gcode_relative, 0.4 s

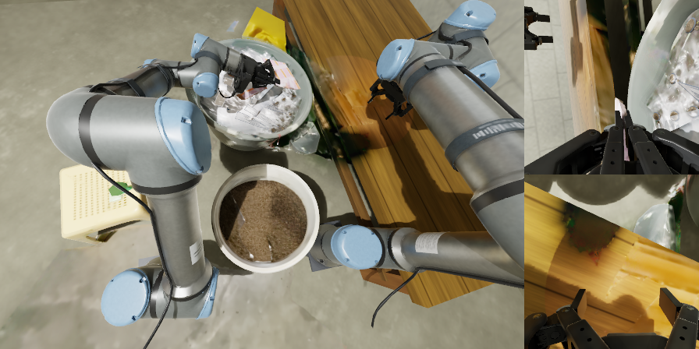R 428 -540 430, 0 0 -100, 88 47 0, 80. L 640 -212 383, -16 -89 -42, 7 42 -91, 3. Camera 71 1 972, 31 -13 -94, -18 -98 8

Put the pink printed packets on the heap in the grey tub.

T1 G91 G1 X0.0 Y0.0 Z0.0 A0.0 B0.0 C0.0 S80.2
T2 G91 G1 X76.2 Y65.3 Z-29.1 A-0.1 B-0.2 C9.7 S0.0
